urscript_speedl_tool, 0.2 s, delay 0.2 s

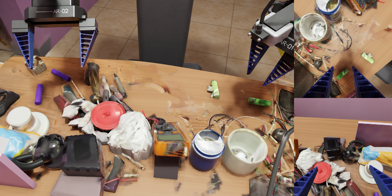R -189 317 351, 3 56 -83, -100 0 -3, 103. L 232 351 343, -27 95 -18, -57 -1 82, 40. Camera 501, -1 78 63, 100 1 0

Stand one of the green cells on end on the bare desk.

speedl(in_tool([0.000, 0.000, 0.000, 0.00, 0.00, 0.00]), a=5) # right
rq_move(0) # right
speedl(in_tool([-0.010, 0.033, 0.019, -0.17, -0.18, 0.70]), a=5) # left
rq_move(157) # left
